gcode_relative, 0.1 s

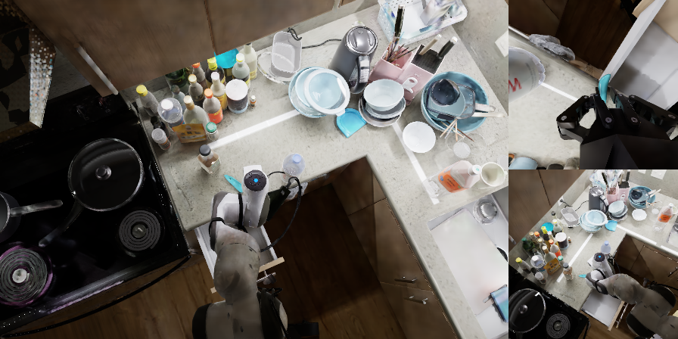R 674 -24 13, -1 -1 -100, -75 66 0, 30. Camera 444 6 1464, 23 -2 -97, -7 -100 1

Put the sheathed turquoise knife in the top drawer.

G91 G1 X0.0 Y0.0 Z0.0 A0.1 B0.0 C0.2 S0.2
